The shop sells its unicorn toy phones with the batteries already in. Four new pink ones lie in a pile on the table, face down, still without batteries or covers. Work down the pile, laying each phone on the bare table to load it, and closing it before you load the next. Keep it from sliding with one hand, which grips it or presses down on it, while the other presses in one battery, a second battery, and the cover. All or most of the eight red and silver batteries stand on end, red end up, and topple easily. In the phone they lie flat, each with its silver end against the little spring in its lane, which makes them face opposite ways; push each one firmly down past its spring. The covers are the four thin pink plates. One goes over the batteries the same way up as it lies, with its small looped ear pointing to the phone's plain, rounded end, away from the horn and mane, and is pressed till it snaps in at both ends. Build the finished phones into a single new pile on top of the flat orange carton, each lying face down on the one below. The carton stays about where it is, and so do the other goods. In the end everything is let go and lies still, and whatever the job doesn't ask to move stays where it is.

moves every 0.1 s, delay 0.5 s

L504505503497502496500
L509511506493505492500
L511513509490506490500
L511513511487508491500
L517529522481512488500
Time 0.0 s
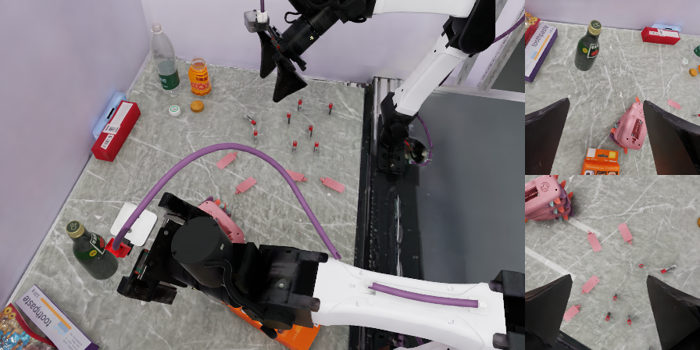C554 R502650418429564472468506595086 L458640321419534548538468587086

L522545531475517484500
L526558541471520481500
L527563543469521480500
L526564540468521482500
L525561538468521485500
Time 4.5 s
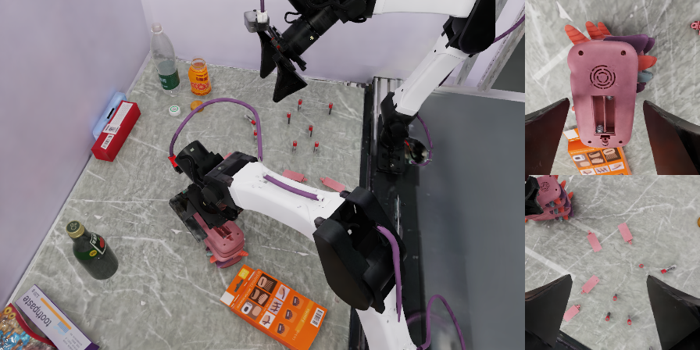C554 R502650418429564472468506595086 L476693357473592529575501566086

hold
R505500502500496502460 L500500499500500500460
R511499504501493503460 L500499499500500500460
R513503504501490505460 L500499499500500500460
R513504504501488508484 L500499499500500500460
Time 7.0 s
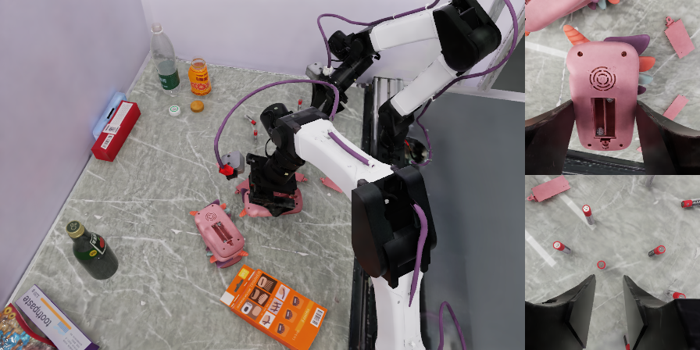C554 R535698441432558455443496582033 L508691372462592495487500599067

R501499497 L507522504499497503490
L505524502498499502490
L504524497497499502490
L504523495496499501490
L504517492495499501490
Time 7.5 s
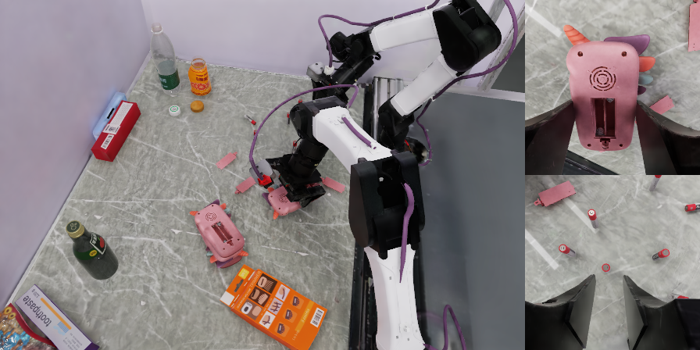C554 R535697439431555453442498582033 L520700381465592483453499588067

L504511493495499501490
L504507493496499501490
L504505493496499502490
L504504493496499502490
L503502494496499502490
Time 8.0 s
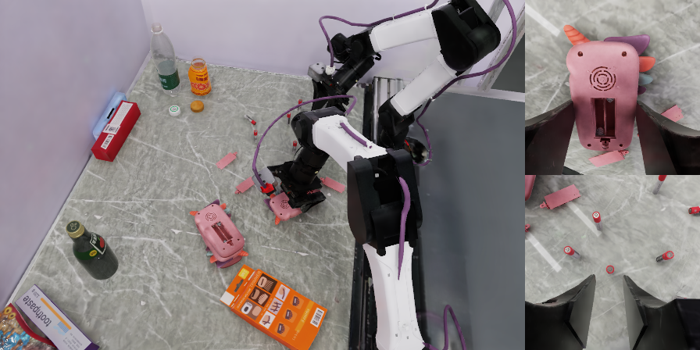C554 R535697438431554451442499581033 L521708382465592483452498588067

L503502494496499501490
L503502494496499501490
L503502494496499501490
L503502494496499501490
L502502494497499500490
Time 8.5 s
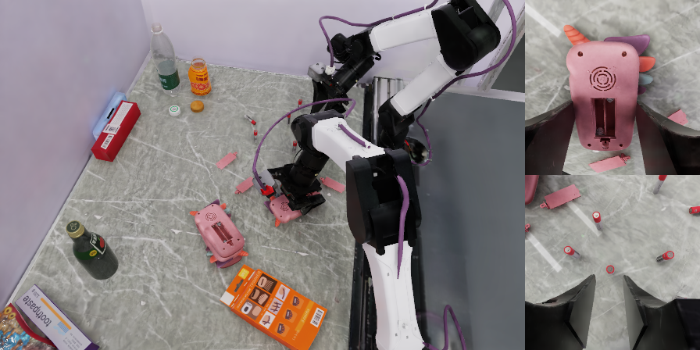C554 R535697438431554451442499581033 L521710382465592482452499588067

L502501495
L501501496
L501501496
L501501498
hold
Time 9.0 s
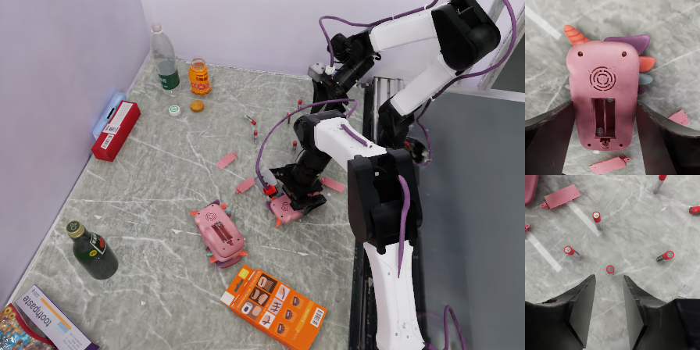C554 R535697438431554451442499581033 L522710382464591481451499587067

hold
hold
hold
R497501503501501500500 L500501500500501500519
R493503505502502501500 L500501500500501500519
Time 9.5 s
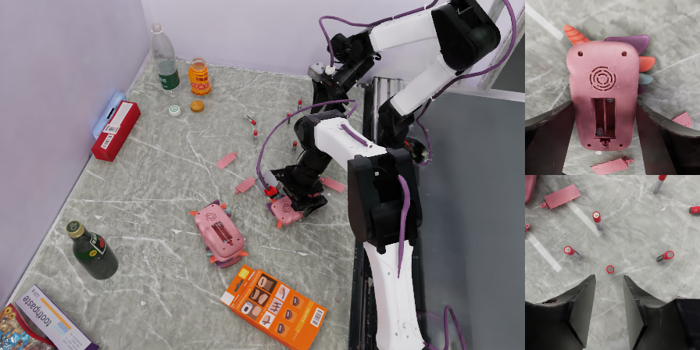C554 R535697438431554451442499581033 L522710381464591479450500587067

R491509504503502501500 L500501500500501500519
R488514502503502502500
R491520497 L501493498500501499500
R495523493500500498500 L503489495498500499500
R497521493 L504478494
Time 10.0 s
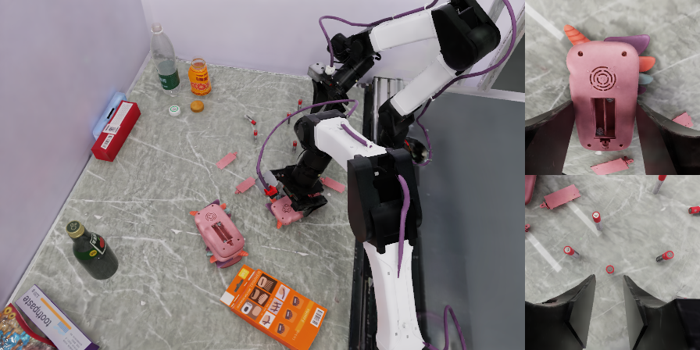C554 R535697439431554451442499581033 L522710380464591479450501587075

R498518494500500498500 L506467494497500499500
R502516492500500497500 L498458505501503502500
R504513492499499497500 L490453515506506505500
R504510493 L484459519506520515500
R504509494 L481464520506533525500
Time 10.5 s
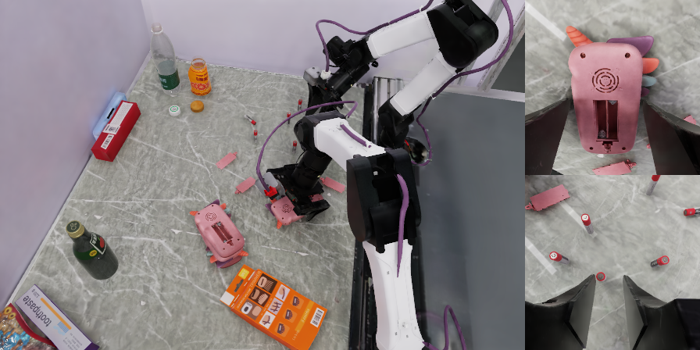C554 R532701439429553453443497582033 L522711379465591477451503587085

R504508495 L484467517505539529500
R504508495 L487465519507541530500
R504508495 L485464522509537528500
R504507495 L483467521509534527500
R504506495 L484469521509531525500
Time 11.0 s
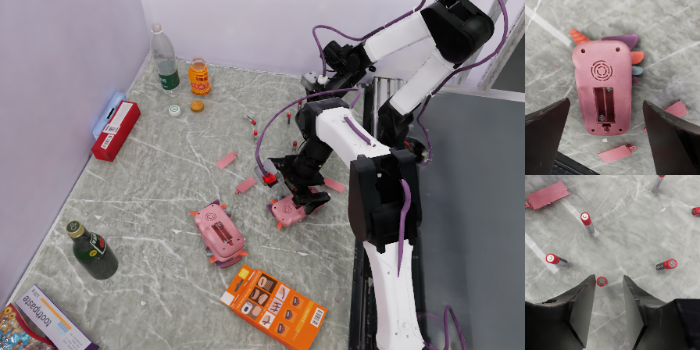C554 R531703438430554452442498582033 L522703380463590477455504589085

R503504497 L486470521510529524500
R501502499 L488468523513526521500
L491466525516525519500
L490464525519523517500
L490463524520521517500
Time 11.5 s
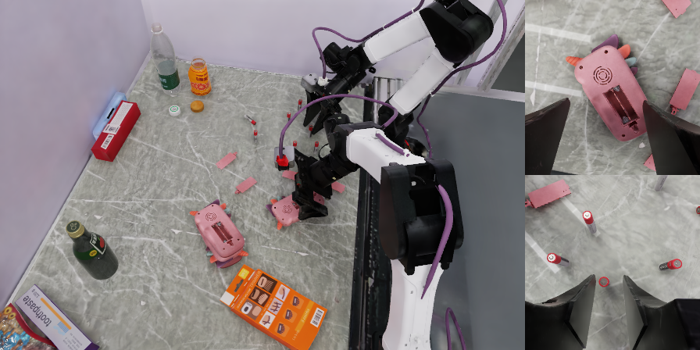C554 R531705437431554452442499581033 L522700377435576501506504600085

L491463524521521516500
L494462525522523515500
L496462525523524514500
L495460525524525514500
L495457525525526514500
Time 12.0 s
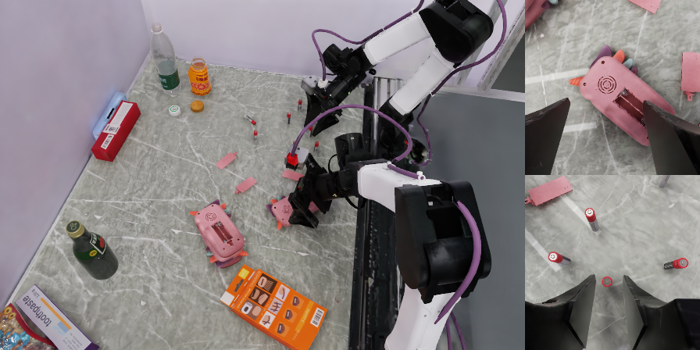C554 R532706437432555452442499581033 L520700374427564525537507593085

L497455526525527515500
L499455524526528516500
L500454523526529516500
L499459518526526514500
L498463515525523512500
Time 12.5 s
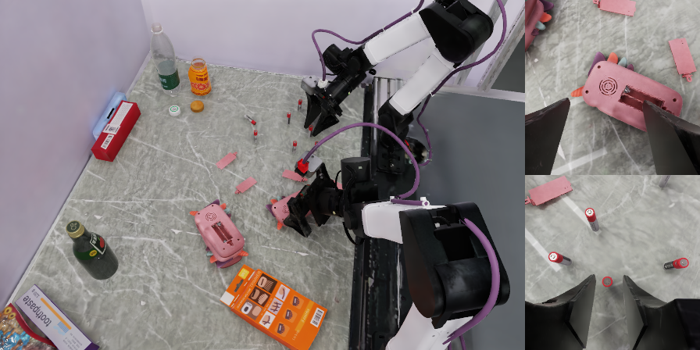C554 R532706437432555452442499581033 L519700373430553549560506580085

L497470513522518509500
L498479511518515507500
L498481510514510505500
L497481508512506504500
L497476510512504504500
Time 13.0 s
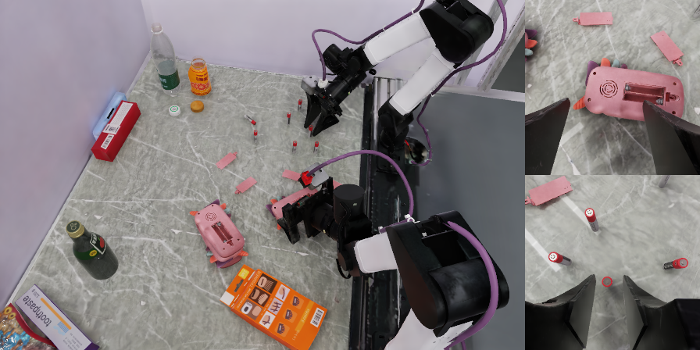C554 R532705437432555452442499581033 L518701371442540571579505561085

L497475510512503504500
L497475510512503504500
L497475510511503504500
L497475510511503504500
L497475510511502503500
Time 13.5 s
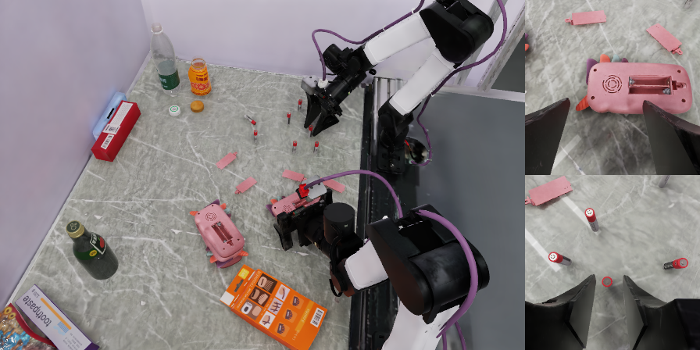C554 R532705437432555452442499581033 L517704370450536579585504553085

L498476510511502503500
L498479509510502503500
L499482507508501502500
L499487504505500502500
L499493502
